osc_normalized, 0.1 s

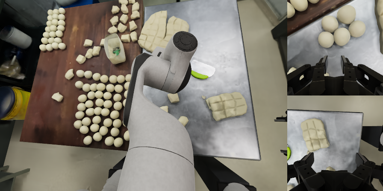R 338 -304 320, 3 -1 -100, -100 -3 -3, 85. L 618 60 152, 10 19 -98, 87 -49 0, 28. Camera 368 54 763, 21 18 -96, 4 -98 -17

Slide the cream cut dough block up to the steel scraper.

[0.021, -0.073, 0.021, -0.018, -0.037, -0.010, -1.00, 0.000, 0.000, 0.000, 0.000, 0.000, 0.000, 0.34]
